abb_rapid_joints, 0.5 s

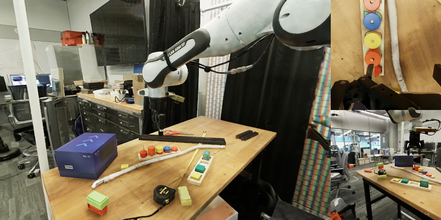R joints 2 17 1 -99 1 118 -62, 647 29 148, 2 0 -100, -90 44 -2, 82. Camera 115 474 432, 71 -66 -25, -68 -73 -3
MoveAbsJ [1.7,17.4,0.7,-99.2,1.3,117.7,-62.1], vmax, fine, tool0;
g_MoveTo 82.2;

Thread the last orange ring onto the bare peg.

MoveAbsJ [1.5,16.3,0.7,-99.2,1.4,115.3,-62.2], vmax, fine, tool0;
g_MoveTo 81.9;
